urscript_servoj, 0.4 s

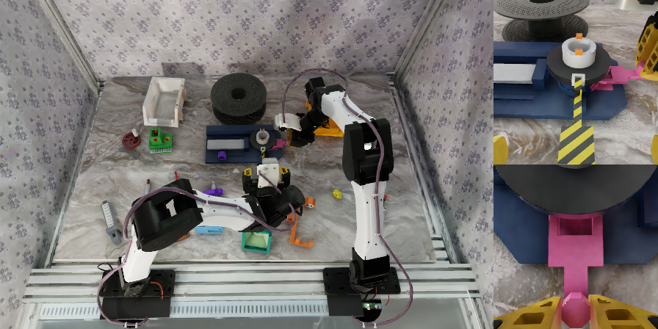R joints 11 132 107 -59 -28 -80, 442 -143 40, -1 47 -88, 100 2 0, 13. L joints -70 116 64 6 -63 -43, 299 -51 95, 94 3 -33, 4 -100 2, 80. Camera -161 -6 947, 49 1 -87, -1 -100 -1
servoj([0.1866, 2.3105, 1.8614, -1.0304, -0.4891, -1.4034]) # right
rq_move(219) # right
servoj([-1.2259, 2.0210, 1.1240, 0.1012, -1.0922, -0.7589]) # left
rq_move(36) # left

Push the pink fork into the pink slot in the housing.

servoj([0.2211, 2.3228, 1.8736, -1.0119, -0.4841, -1.3647]) # right
rq_move(227) # right
rq_move(37) # left
